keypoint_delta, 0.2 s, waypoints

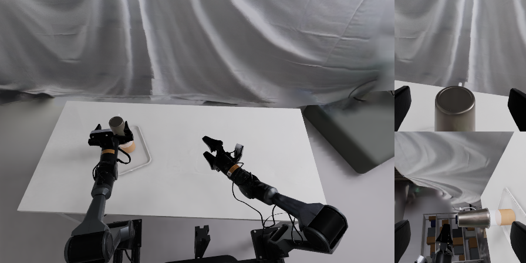R 48 763 420, -66 11 74, 6 99 -9, 98. L -327 746 504, -15 14 98, 99 0 15, 99. Camera 1033, 1 84 54, 100 -1 0

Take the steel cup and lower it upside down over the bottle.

R500500500500496500500505500 L500497497502502502494503498
